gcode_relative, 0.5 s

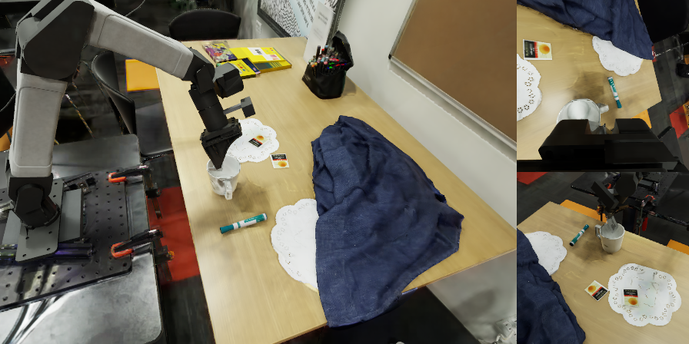R 395 26 132, 29 -43 -85, -29 -89 35, 9. Camera 264 -476 650, 31 62 -72, 93 -37 9

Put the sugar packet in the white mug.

G91 G1 X4.2 Y5.6 Z-27.0 A0.0 B-0.3 C0.0 S0.0
